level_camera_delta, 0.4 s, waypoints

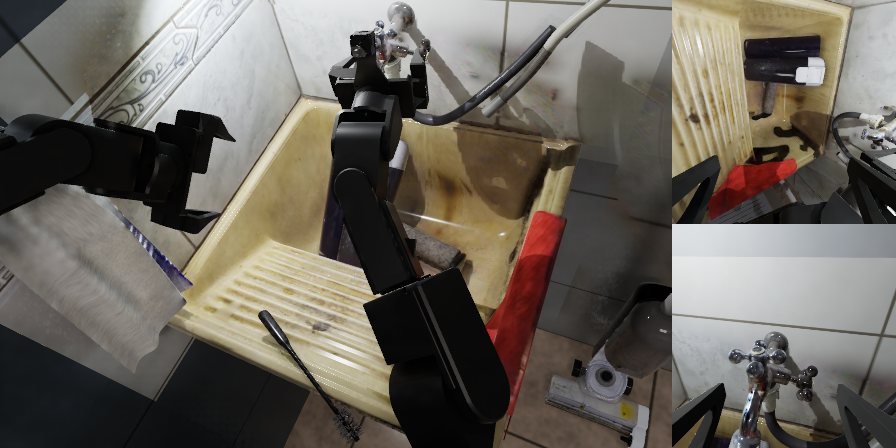R -19 430 590, 24 -1 97, 97 -2 -24, 84. L -259 441 418, 27 82 50, 35 -57 75, 99. Camera 986, -18 80 57, 98 21 0

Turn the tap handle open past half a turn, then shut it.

R496500501500499500501 L502500498
